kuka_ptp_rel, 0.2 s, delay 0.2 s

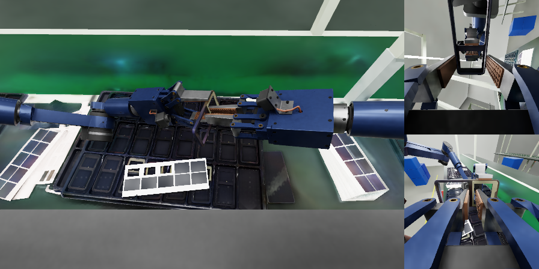R joints -157 -12 149 -122 19 59, 248 -20 252, 32 88 -35, 94 -34 0, 11. L joints 30 50 -98 -31 -62 57, 273 -10 247, -31 -88 35, -11 -34 -94, 48. Torso joints 46. Base. Head 0 57. Camera 22 2 533, 55 1 -84, 0 -100 -1

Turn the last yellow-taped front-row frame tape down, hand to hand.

R: PTP_REL {A1 0.05, A2 0.00, A3 -0.02, A4 0.17, A5 -0.01, A6 0.00}
R: GRIP(21.3)
L: GRIP(42.5)
